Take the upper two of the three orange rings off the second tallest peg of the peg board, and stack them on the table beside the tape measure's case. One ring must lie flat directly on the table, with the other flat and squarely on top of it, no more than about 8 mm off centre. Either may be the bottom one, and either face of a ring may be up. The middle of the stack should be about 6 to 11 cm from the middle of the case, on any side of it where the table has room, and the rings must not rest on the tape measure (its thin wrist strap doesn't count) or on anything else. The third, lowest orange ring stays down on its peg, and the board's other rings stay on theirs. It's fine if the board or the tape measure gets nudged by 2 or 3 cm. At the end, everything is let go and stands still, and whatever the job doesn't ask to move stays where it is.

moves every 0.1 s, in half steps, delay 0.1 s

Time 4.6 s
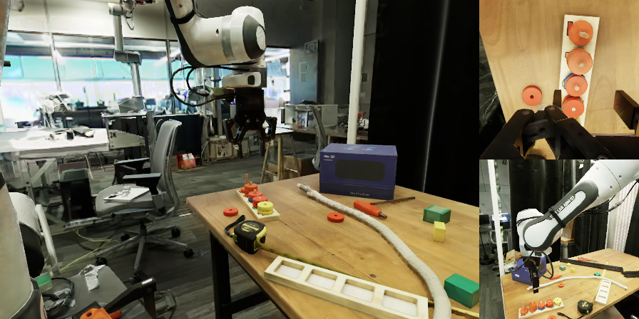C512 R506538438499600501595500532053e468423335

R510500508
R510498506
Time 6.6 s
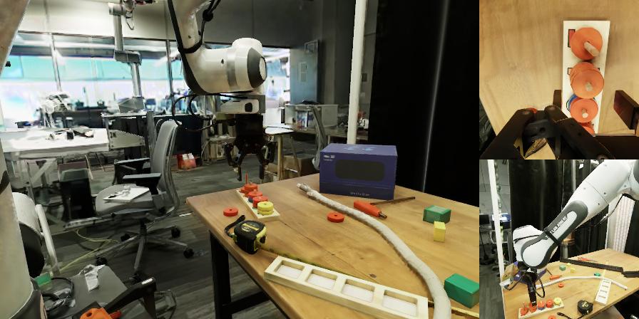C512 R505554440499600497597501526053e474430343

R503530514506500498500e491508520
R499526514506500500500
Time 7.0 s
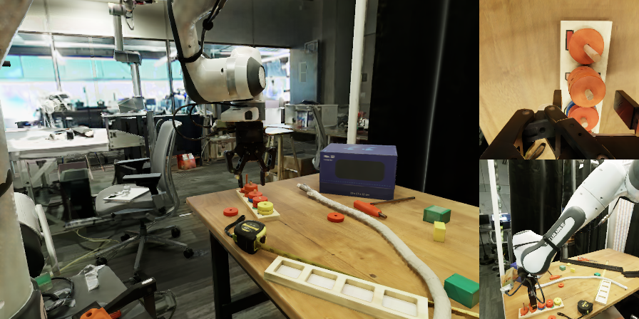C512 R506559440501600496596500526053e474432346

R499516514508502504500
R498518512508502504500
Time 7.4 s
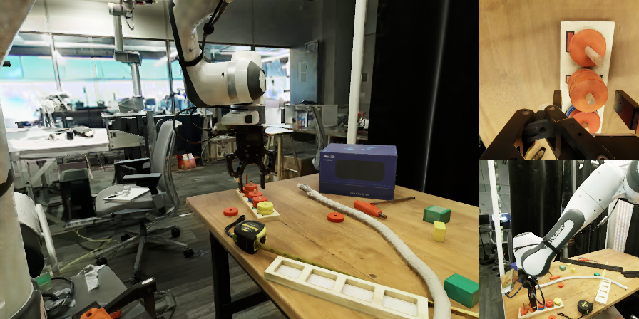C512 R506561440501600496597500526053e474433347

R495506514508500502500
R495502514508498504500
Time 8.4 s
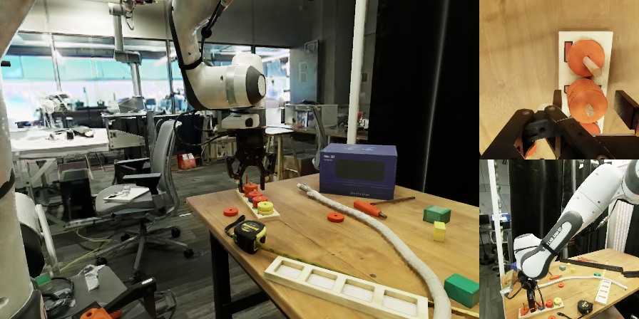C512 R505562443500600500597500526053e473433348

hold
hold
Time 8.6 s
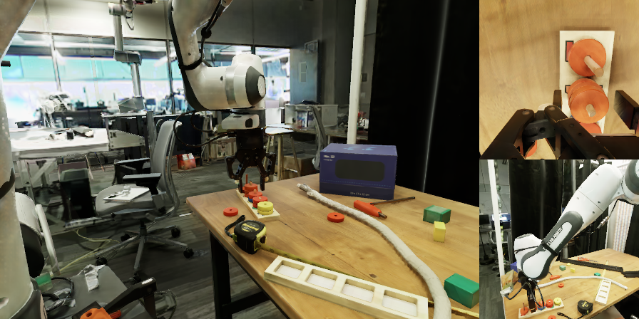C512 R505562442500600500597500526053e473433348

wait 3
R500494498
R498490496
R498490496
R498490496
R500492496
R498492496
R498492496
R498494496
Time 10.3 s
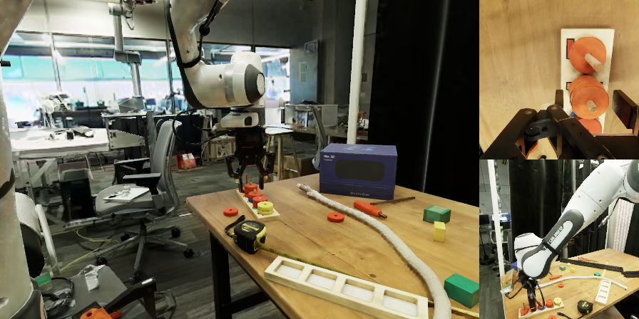C512 R505561442500600500597500526045e472432347

R502500500500500500460
R502502500500498500464
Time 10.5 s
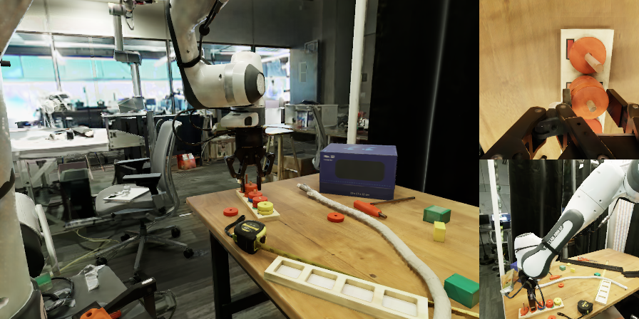C512 R505561442500600500597500526036e472432347

R502502500500498500464
R502502500500500500464
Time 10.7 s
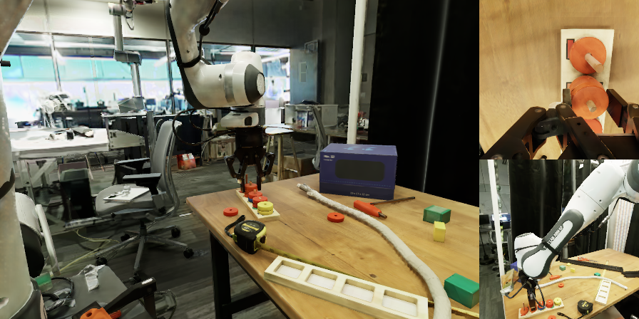C512 R505561442500600500597500526036e472432347

hold
hold
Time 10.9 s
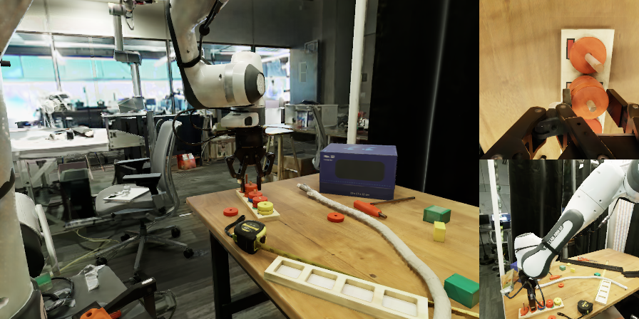C512 R505561442500600500597500526036e472432347

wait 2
R500490502
R500478502
R500456500
R500434500
R498418498
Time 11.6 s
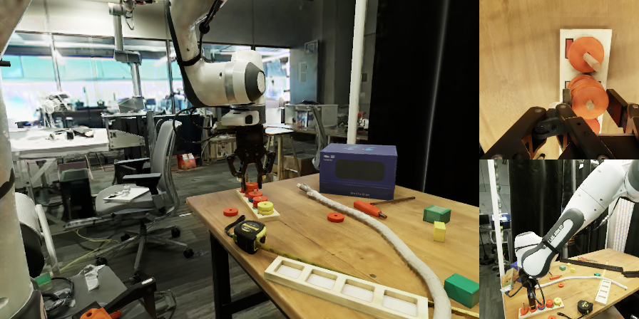C512 R506559442500600501597499526036e472431347

R496412498
R496434498
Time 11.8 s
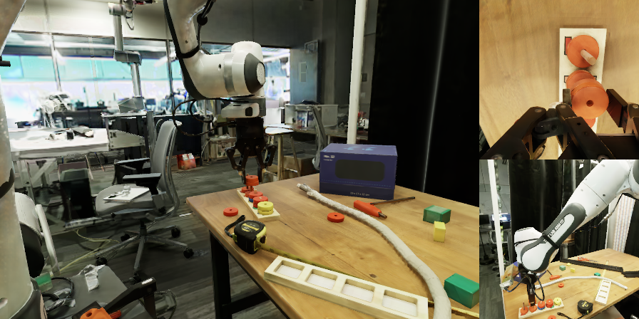C512 R506554442501600501597499525036e470429345

R496458498
R496482498
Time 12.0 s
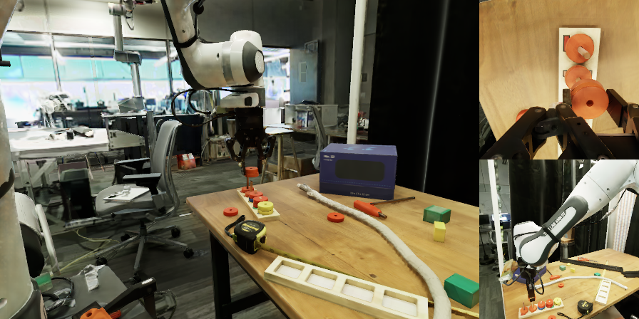C512 R506548442501600501597499525036e469427343

R496494498
R496498498
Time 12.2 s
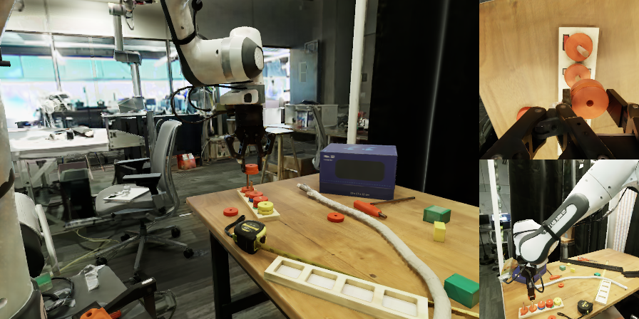C512 R506547442501600501597498526036e468427342

R496496498
R496496500
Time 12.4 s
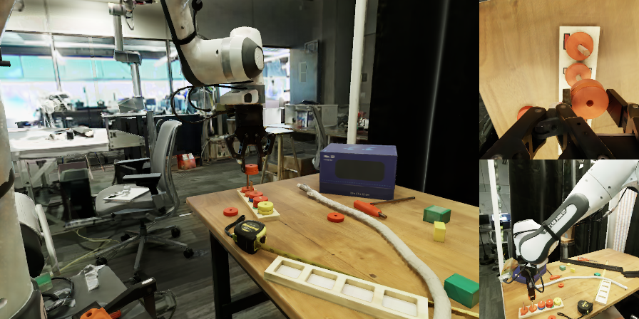C512 R506547442501600500597499526036e468427342

R498496502
R500496504
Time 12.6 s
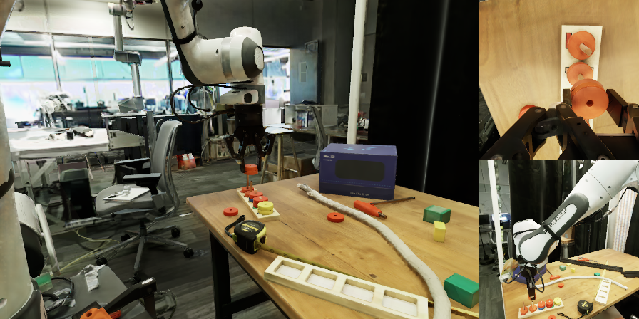C512 R505547441500600500597500526036e468427342

R500496504
hold
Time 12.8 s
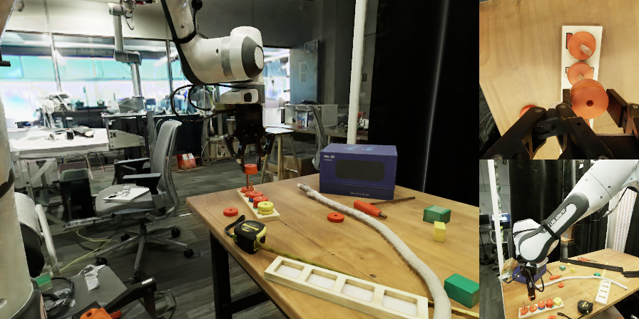C512 R505547442500600500597500526036e468427342

hold
hold
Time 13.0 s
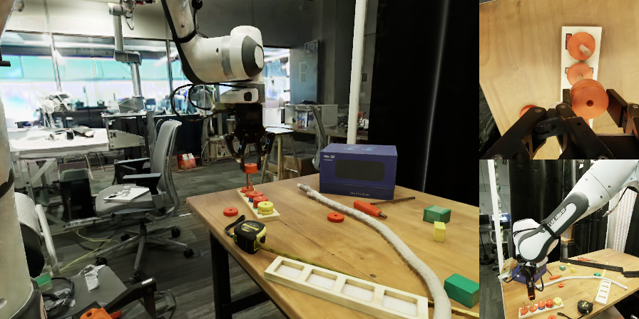C512 R505547442500600500597500526036e468427342

hold
R509502474
R518502447
R525502421
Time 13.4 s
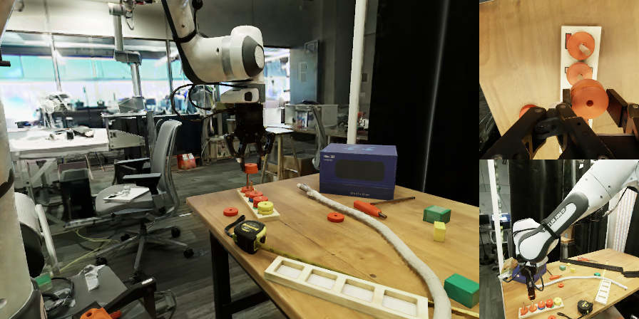C512 R506547441500600500597500526036e469427342

R528498403
R526496397
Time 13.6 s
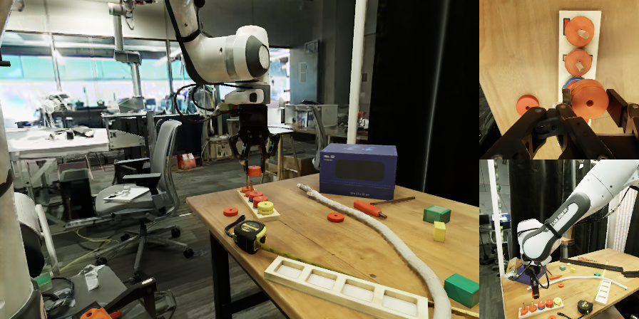C512 R508548436498600498597502526036e469426340

R515494423504500496490
R515494423506498496490
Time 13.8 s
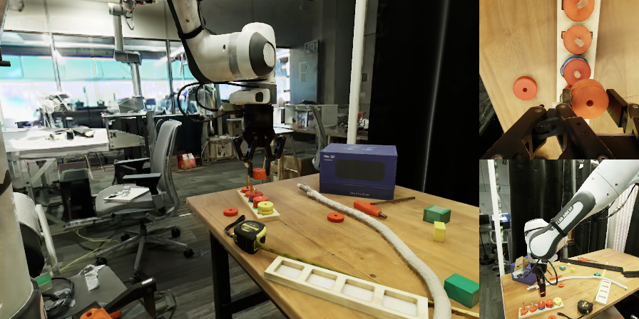C512 R511548429498600497597503525036e468424337

R517496419506498494490
R522498409506500494490
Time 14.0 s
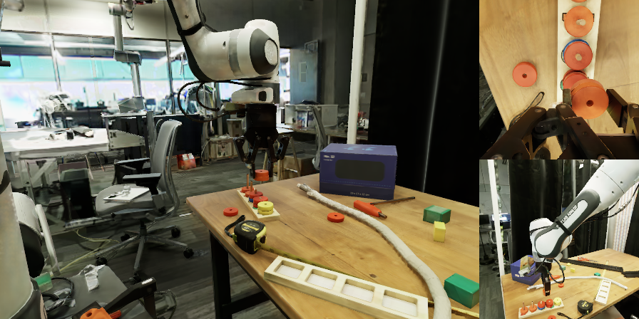C512 R512547424497600497597503526036e467422334

R521498421506500494490
R523502419506500494490
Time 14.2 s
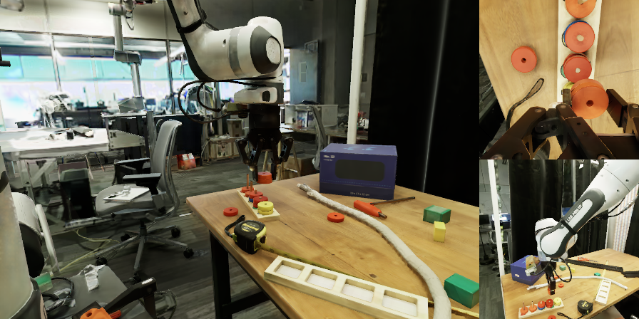C512 R513547418497600497596503526036e465420331

R525506415506500494490
R526512407506500494490
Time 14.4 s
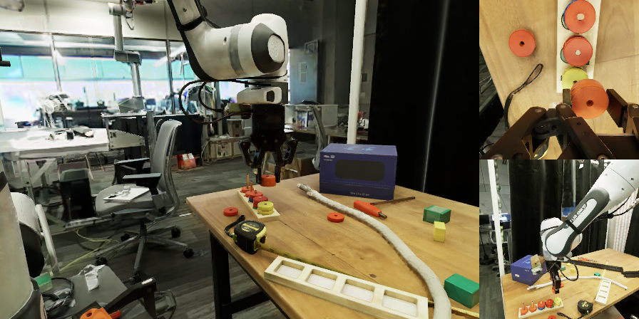C512 R515548413497600497596503526036e464419329

R523510423506500494490
R521526429506500494490
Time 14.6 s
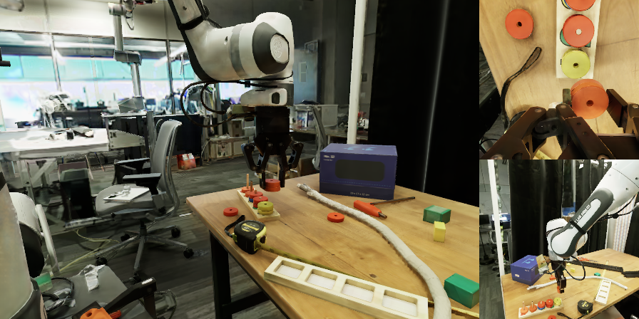C512 R517549407497600497596503526036e463418327

R518540437506500494490
R516550441506500494490
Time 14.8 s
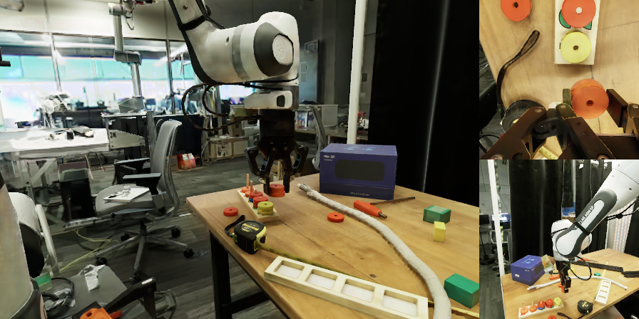C512 R518551402497600497596503526036e462418325

R514546451506500494490
R513546467506500494490
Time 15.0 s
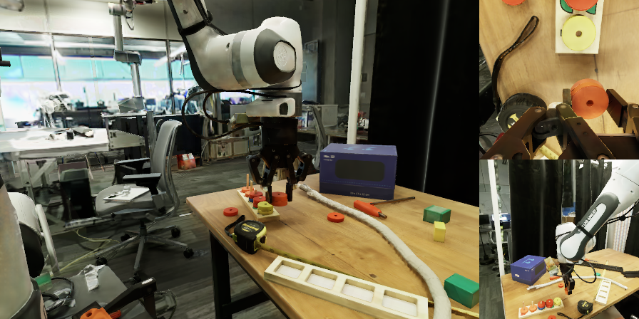C512 R519554397498600498596503526036e463417325

R511544482504500494490
R510544492504500494490
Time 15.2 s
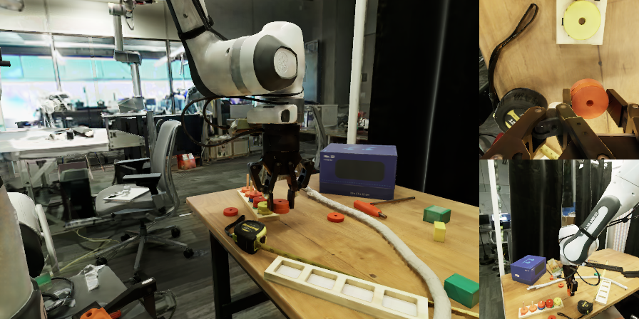C512 R519557395498600498597503526036e463418325

R512542496504498494490
R512538496504500494490
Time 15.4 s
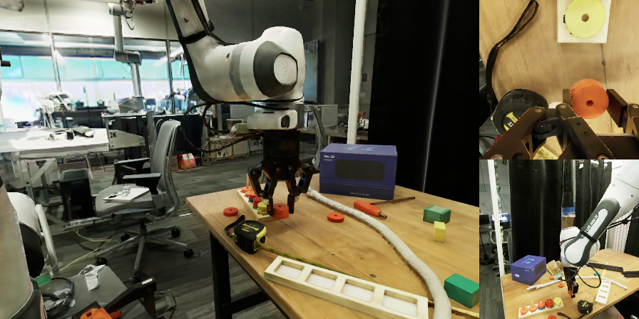C512 R519559394497600499597503526036e465418325

R512534496502500494490
R512532498502500494490
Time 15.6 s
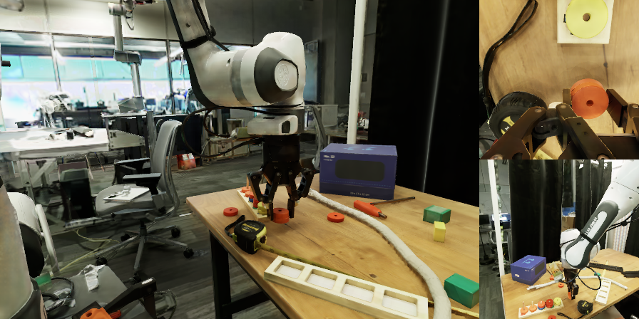C512 R519561394497600499597503526036e466419326

R512530498502500494490
R512530500502500494490
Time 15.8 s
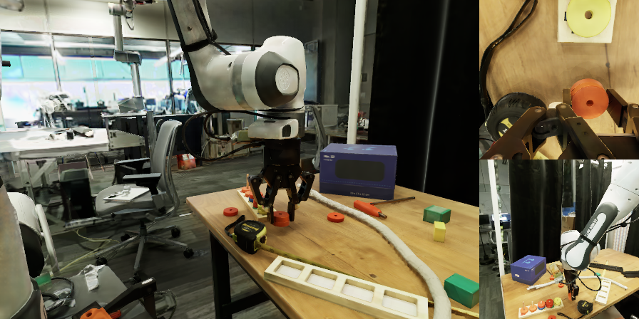C512 R519563394497600499596503526036e467419327

R512526502502500494490
R512520502504502492490
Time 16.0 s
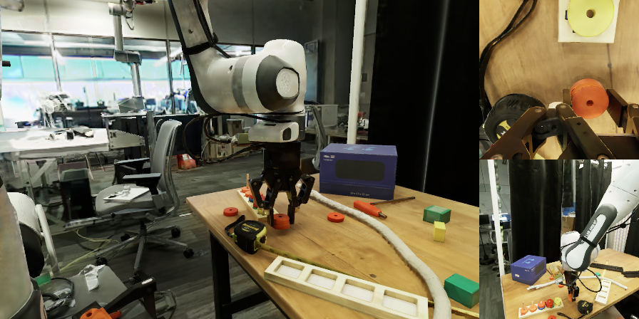C512 R519564393497600499596504527036e468420327

R512516504504502492490
R512512502504502492490
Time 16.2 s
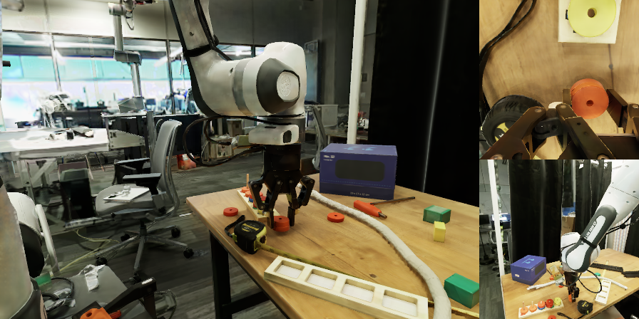C512 R519565394497600499596503527036e468420327

R510510502502502492490
R510510500502502494490
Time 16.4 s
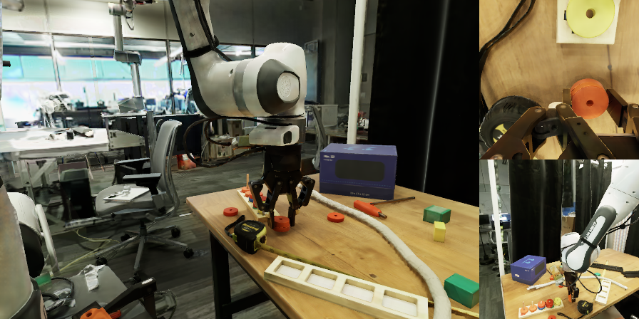C512 R520565394497600499596503527036e469420328

R506510500
R500508500
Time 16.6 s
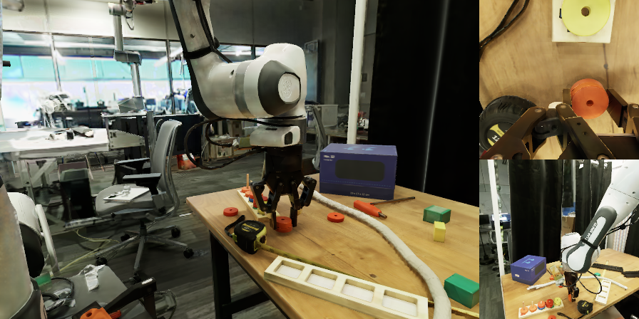C512 R521566394499600500596501527036e469421328

R498504502
hold
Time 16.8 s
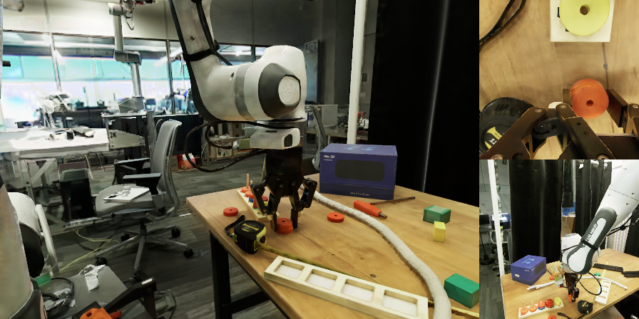C512 R521567394499600500597501526036e469421328

hold
hold
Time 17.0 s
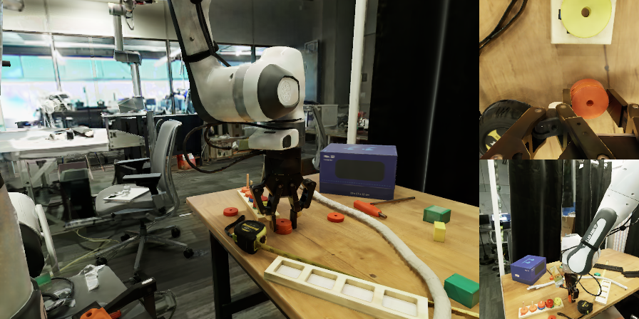C512 R520567394500600500597500526036e469421328

R502496498
R502496498
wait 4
R500496500500500500517
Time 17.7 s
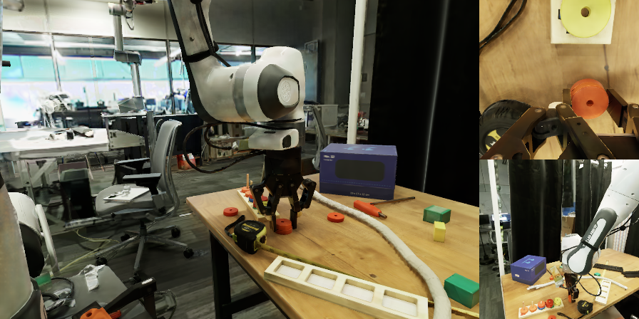C512 R520567394500600500597500526036e469421328

R500496500500500500517
R500496500500500500517
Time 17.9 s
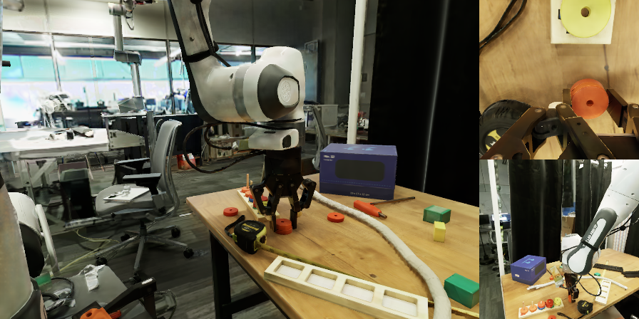C512 R520567394500600500597500526039e469421328

R500496500500500500510
hold
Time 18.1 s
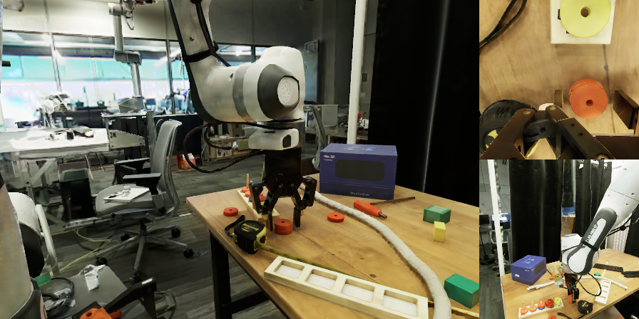C512 R521567394500600500597500526052e469421328

hold
hold
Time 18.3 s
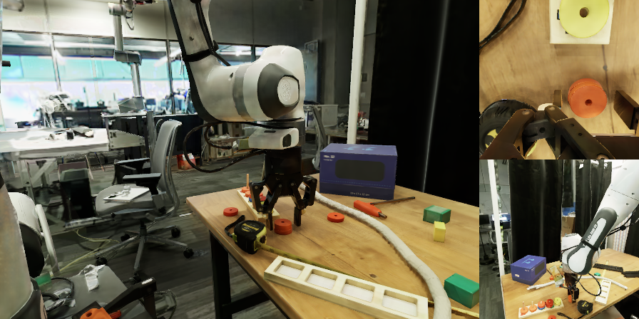C512 R521566394500600500597500526053e469421328

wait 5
R498484498
R498466498
R498428498
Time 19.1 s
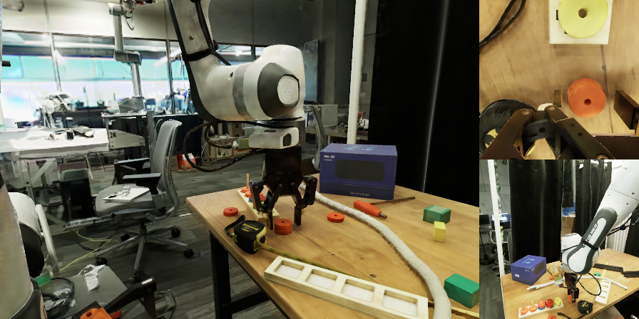C512 R521566394500600500597500526053e469420328

R496396498
R496372498
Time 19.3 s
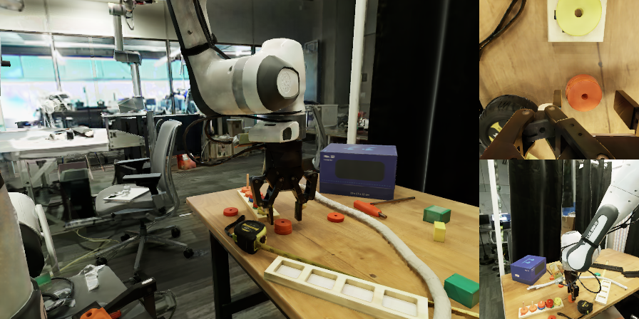C512 R521562394500600500597500525053e466419326

R496362498
R494400496
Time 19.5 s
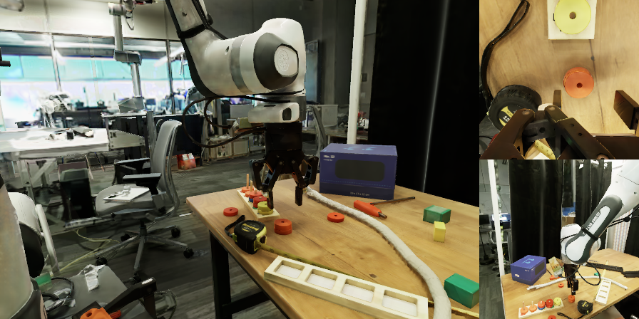C512 R521552394501600500597500524053e461416323

R494442496
R494480496
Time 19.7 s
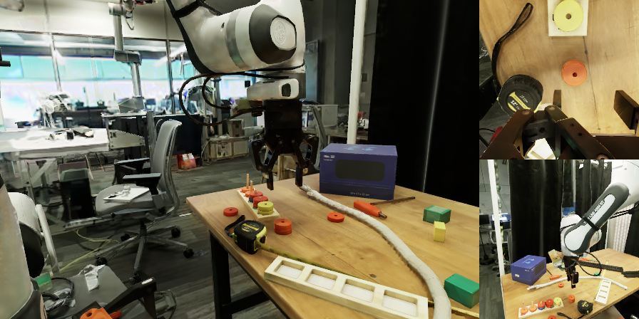C512 R521544394502600500597498524053e455414319

R494502498500496504500
R494510498500496504500
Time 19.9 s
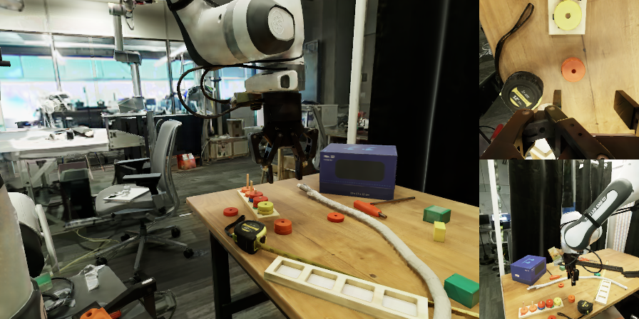C512 R521542394502600500597498524053e453414318

R496508500
R498504502
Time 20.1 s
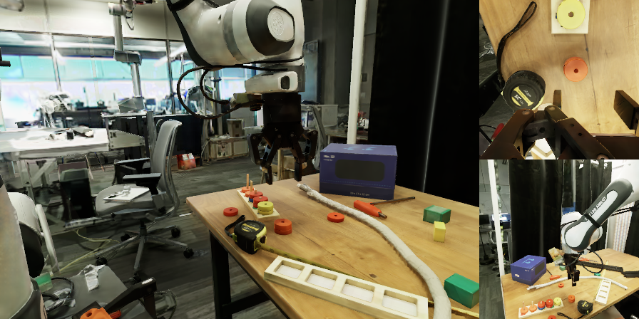C512 R521542393501600500597499525053e453414318

R500502504
R502502504
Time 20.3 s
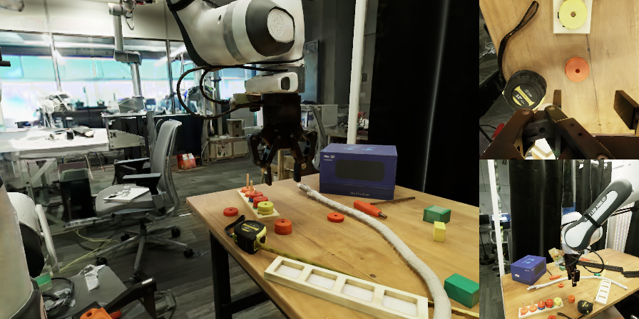C512 R520542393501600500597500526053e454414318

R502502504
R502502504
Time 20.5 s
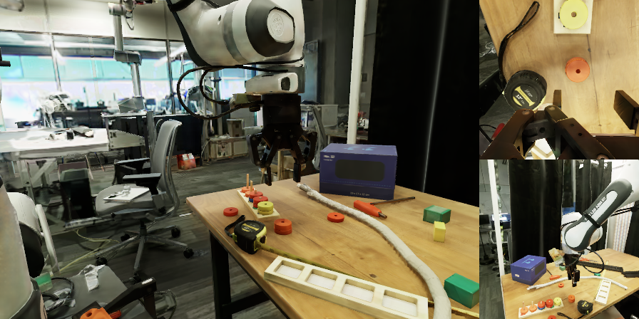C512 R520542393500600500597500526053e454414318

R502500504
R504498504
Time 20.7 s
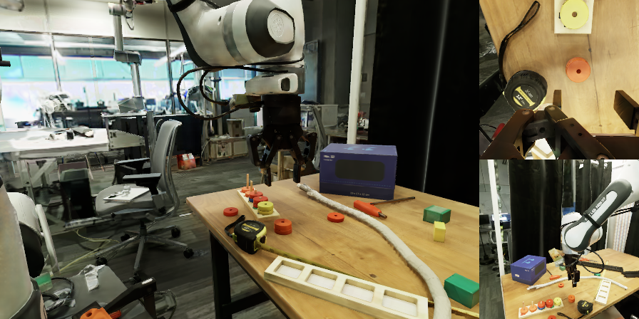C512 R520543393500600500597500526053e454414319

R504498504
R504498504
hold
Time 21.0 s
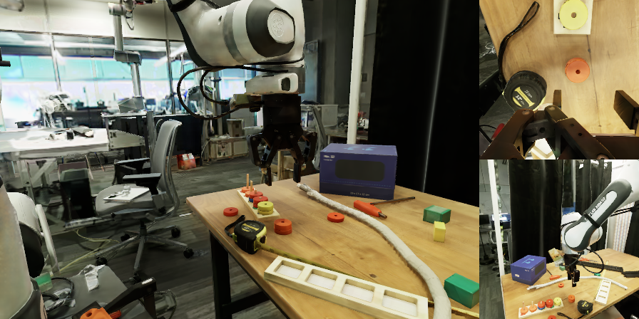C512 R520543394500600500597500526053e454414319

hold
hold
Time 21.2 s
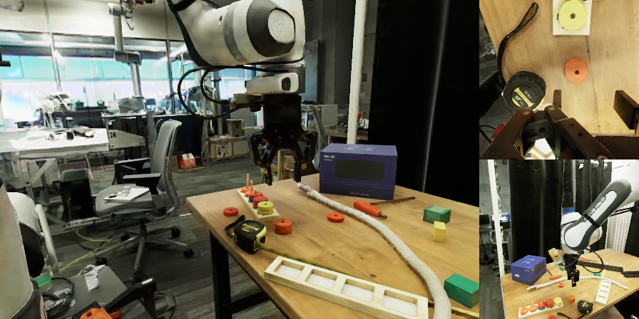C512 R521542394500600500597500526053e454414319

hold
hold
